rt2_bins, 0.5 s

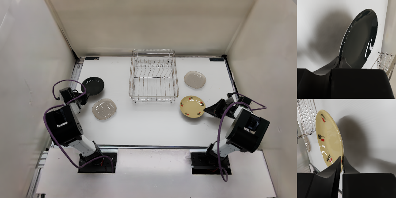R 275 -324 68, 64 54 -55, -21 -57 -80, 3. L 386 422 69, 78 13 -61, 62 -22 76, 5. Camera -168 19 952, 51 1 -86, 0 -100 -1

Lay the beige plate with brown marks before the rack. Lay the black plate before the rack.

0 128 128 128 128 129 128 255 128 128 128 128 128 128 255
